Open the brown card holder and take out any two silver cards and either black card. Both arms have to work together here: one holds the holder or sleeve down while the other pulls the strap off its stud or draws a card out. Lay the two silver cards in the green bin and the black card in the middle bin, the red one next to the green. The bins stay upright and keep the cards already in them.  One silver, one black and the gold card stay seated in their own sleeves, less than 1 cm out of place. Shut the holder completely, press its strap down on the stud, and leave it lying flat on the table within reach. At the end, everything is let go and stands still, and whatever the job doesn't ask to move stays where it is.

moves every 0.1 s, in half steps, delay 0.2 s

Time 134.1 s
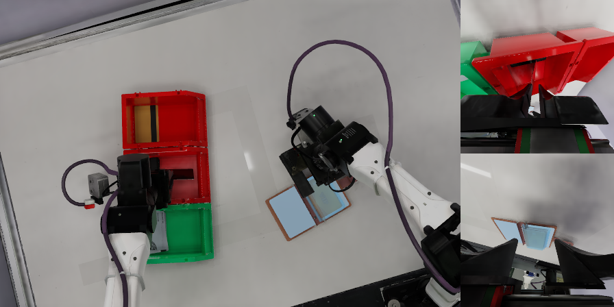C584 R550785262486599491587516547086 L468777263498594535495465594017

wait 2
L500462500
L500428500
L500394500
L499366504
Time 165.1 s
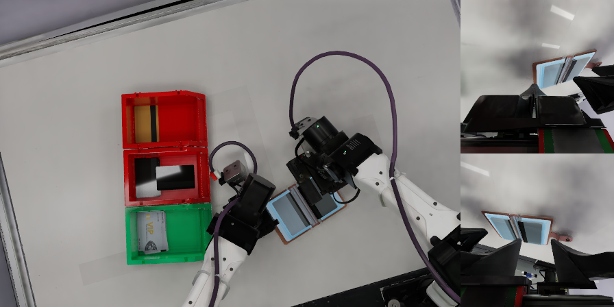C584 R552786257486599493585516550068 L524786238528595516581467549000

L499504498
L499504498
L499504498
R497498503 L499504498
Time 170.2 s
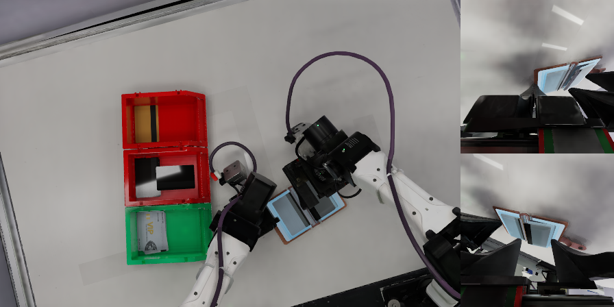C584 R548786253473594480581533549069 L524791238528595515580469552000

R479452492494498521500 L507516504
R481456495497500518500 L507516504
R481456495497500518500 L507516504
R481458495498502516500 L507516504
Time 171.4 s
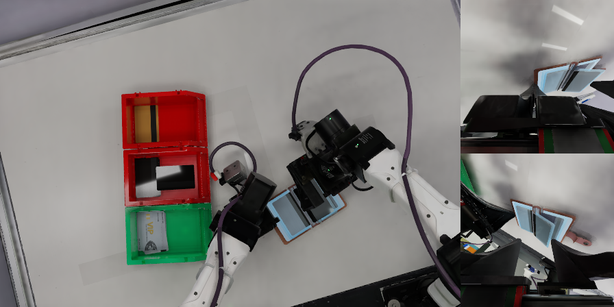C584 R546779252464590476577543547069 L524791238528595515580469552000

R496504501 L507516504
R498504501 L507516504
R498504501 L507516504
R498504501 L507516504
R498504501 L507516504
R498504501 L507516504
R498504501 L507516504
R498504501 L507516504
R498504501 L507516504
R496498501495500511500 L507516504
R496492501488500522500 L507516504
R492488498481500530494 L507516504
R489484495478500535494 L507516504
R484484490480498534489 L507516504
R476484483481498532492 L507516504
R468488475484498529486 L507516504
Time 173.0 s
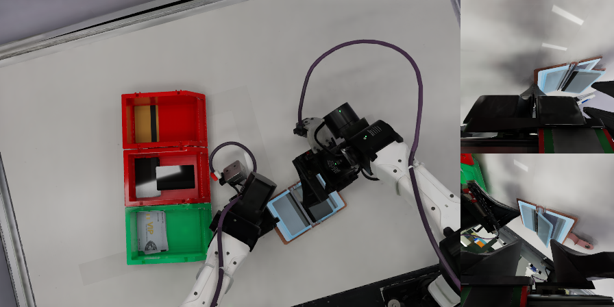C584 R546777253452582470571557541062 L524791238528595515580469552000

R460496471485496525491 L507516504
R456506465489496518484 L507516504
R456522463494496507489 L507516504
R468542466497500497480 L507516504
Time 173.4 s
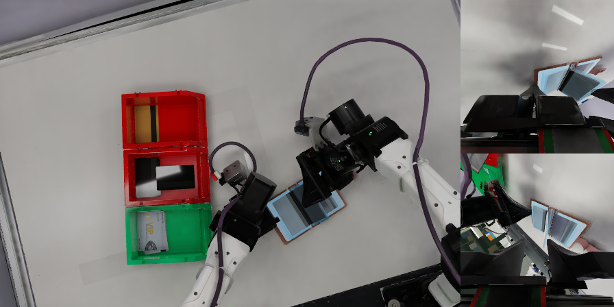C584 R540772251440572464561570538046 L524791238528595515580469552000

R477554469496504491487 L507516504
R494556478495508486481 L507516504
R502556484495510486489 L507516504
R523544498493508488491 L505498503
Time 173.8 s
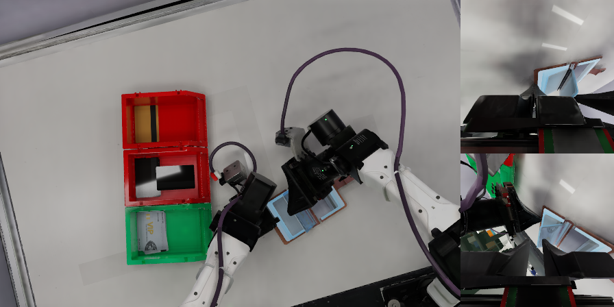C584 R532775246438569463556572541025 L524791238528595515580469552000

R544530506492508490500 L504480501505502495500
R558520514489508493500 L504462499507500496500
R566516516491506495500 L502446499508500494500
R573520514489504495500 L502448499508500494500
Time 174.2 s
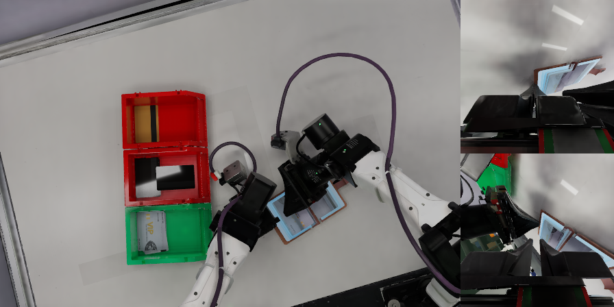C584 R531779246437568462555574539015 L524791238528595515579469552000

R569524504487500494500 L504450499508502494500
R560522493488498492500 L502460499505502495500
R554518492488498492495 L504470499503502495514
R548514492489498493495 L508472502505502495514
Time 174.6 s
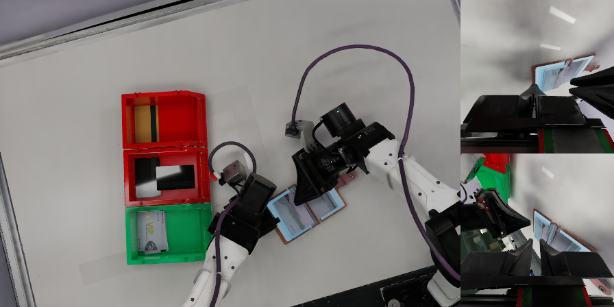C584 R537780251433564463552577537015 L525788239529594517579467552000

R547514496490500491500 L512470503505502495513
R544514497490500491500 L513470506506502493500
R538510496492500490500 L513470506506502493500
R533504494492500490500 L518470509506502491514
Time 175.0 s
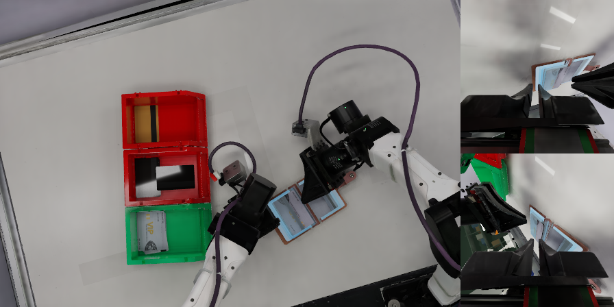C584 R540782252431561461550579535010 L525788239529594517579467552014

R529502491494500490500 L524468513508502492514
R527502491493500488500 L525468515509502490511
R527504491493502488500 L525468515509502490500
R527504491493502488500 L522468516509502490500
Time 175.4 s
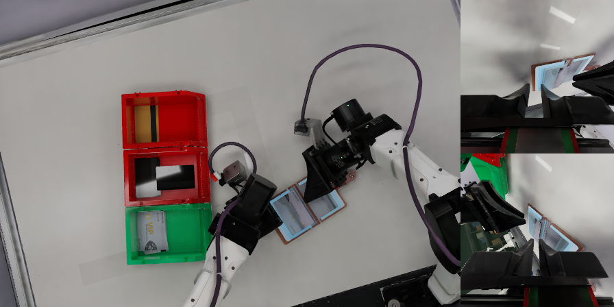C584 R541783252431560460549580536010 L525788238529594517579467552028

R525504492493502488500 L521468516508502492500
R521506493495500488500 L519470515508502492500
R514506493499500489500 L519470515508502492500
R507506496500500492500 L517472515506502491500
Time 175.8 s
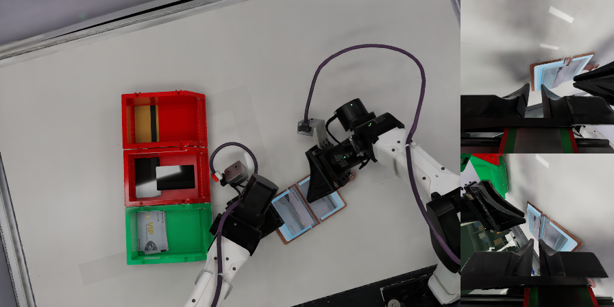C584 R543782252432560459551580533010 L526787238529594517579466552028

R504504499 L511476511506502493500
L509480506503502495500
L503488503
L502490501
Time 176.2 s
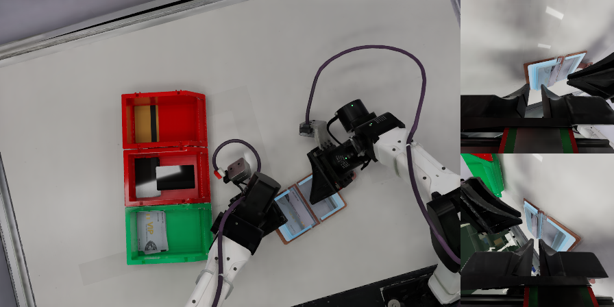C584 R545783252434563459554578533010 L528785240532593519578463551028

L500492500
L498494499
hold
hold
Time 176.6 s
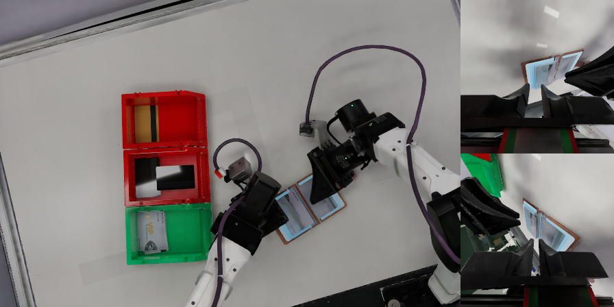C584 R545783252435563459554577533010 L528784241533592520578461550028

L496504499
L496504499
L497504497
L499504498
